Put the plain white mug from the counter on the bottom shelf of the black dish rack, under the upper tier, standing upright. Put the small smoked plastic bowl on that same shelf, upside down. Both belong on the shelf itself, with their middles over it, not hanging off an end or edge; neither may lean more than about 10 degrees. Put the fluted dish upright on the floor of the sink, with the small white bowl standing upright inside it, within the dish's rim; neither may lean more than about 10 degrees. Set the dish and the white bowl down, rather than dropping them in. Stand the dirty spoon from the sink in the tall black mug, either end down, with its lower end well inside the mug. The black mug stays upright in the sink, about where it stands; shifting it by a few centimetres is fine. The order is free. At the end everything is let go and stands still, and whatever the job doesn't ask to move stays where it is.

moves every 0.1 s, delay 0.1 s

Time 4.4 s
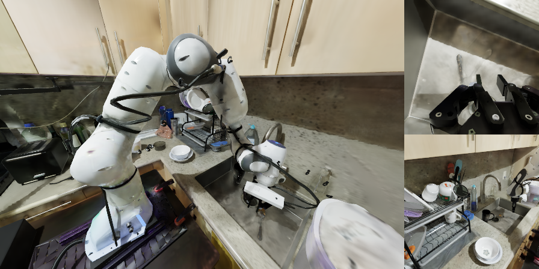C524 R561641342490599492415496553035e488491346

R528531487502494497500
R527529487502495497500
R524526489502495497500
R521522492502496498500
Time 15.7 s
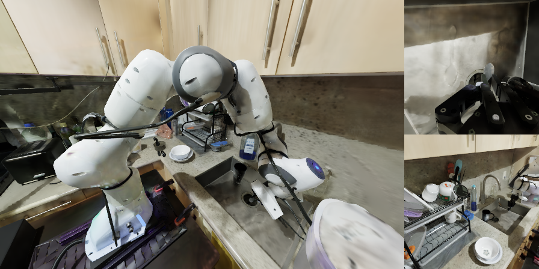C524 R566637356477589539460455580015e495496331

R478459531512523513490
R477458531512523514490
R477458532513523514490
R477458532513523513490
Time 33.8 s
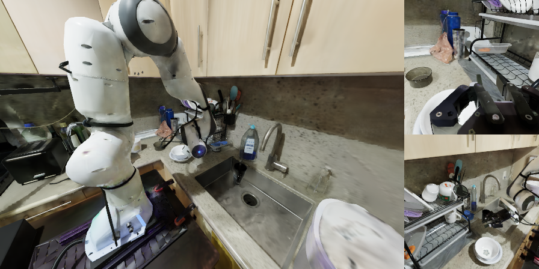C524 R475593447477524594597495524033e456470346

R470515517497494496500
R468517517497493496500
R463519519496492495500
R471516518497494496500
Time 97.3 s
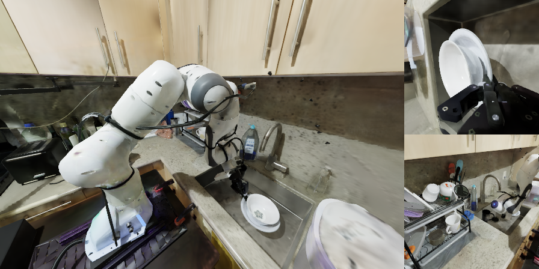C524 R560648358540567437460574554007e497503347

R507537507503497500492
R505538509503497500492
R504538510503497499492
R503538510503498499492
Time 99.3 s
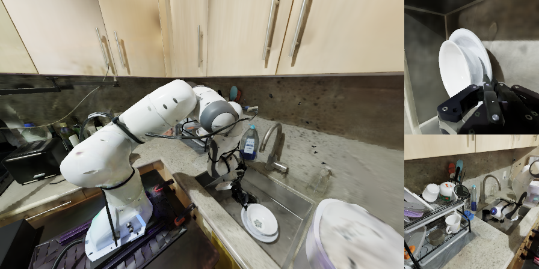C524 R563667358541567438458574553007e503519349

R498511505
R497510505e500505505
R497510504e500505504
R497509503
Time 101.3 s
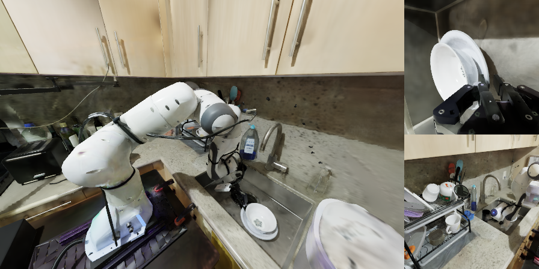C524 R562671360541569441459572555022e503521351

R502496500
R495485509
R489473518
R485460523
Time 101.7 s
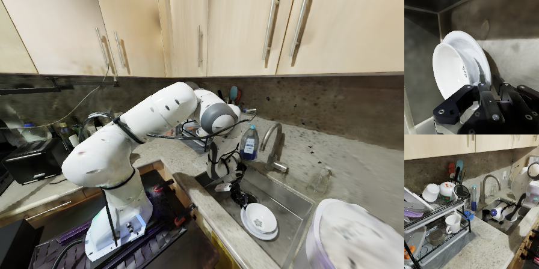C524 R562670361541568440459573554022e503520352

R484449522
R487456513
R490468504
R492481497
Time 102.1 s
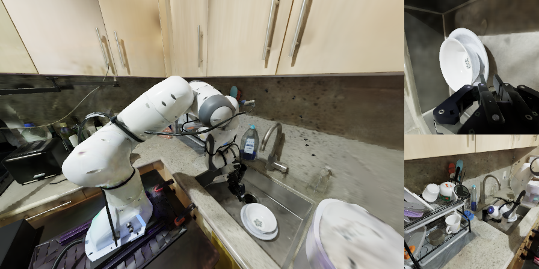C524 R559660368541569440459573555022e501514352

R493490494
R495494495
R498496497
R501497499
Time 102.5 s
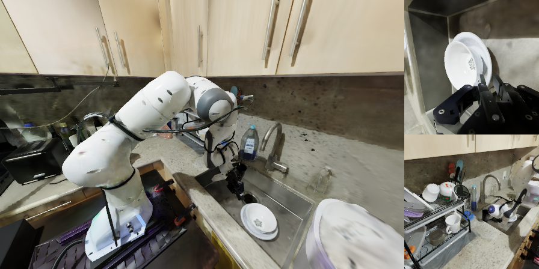C524 R557657367541568439458573554022e499511352

R502499501
R502500502
R501502503
R500502502
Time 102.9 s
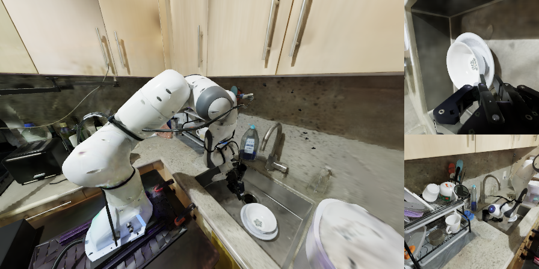C524 R557656366542568439458574553022e499510352

R500502502
R500502502
R501502502
R501502502
R501502501
R501502501
hold
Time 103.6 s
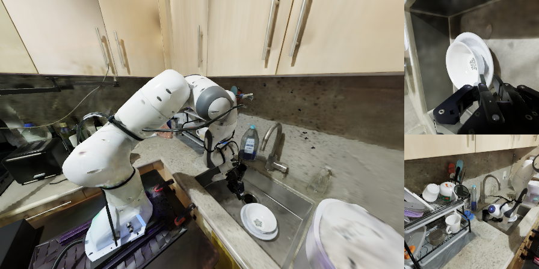C524 R557656367542568440459573554022e498510352

hold
hold
hold
hold
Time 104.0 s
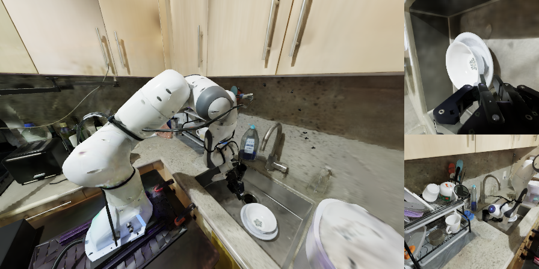C524 R557656367542568440459573554022e498510352

hold
hold
hold
hold
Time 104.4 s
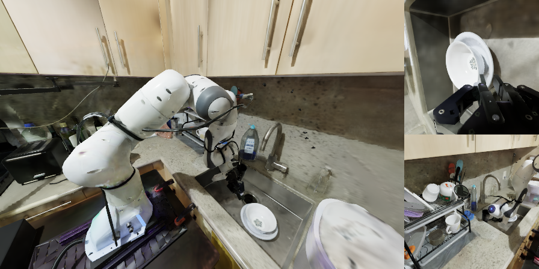C524 R558656367542568440459573554022e498510352

hold
hold
hold
hold
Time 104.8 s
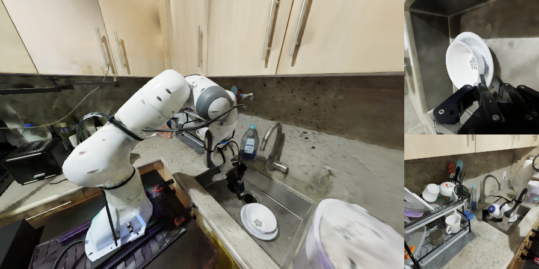C524 R558656367542568440459573554022e498510352

done
